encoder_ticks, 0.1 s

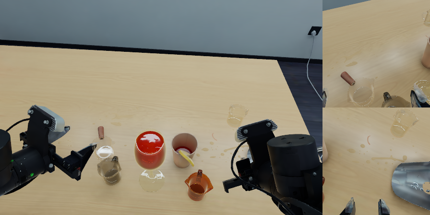R joints 27 41 38 -41 14 -2, 234 -233 157, 72 11 -69, 31 -94 17, 26. L joints -37 34 27 -15 -7 -1, 240 160 186, 81 -44 -39, -48 -88 0, 87. Camera -30 -55 605, 68 6 -74, 9 -100 0
2359,2509,2483,1578,2209,2029,26,1632,2435,2358,1874,1969,2033,87

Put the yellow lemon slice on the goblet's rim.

2463,2487,2431,1640,2277,2032,26,1737,2433,2382,1833,2005,2042,88
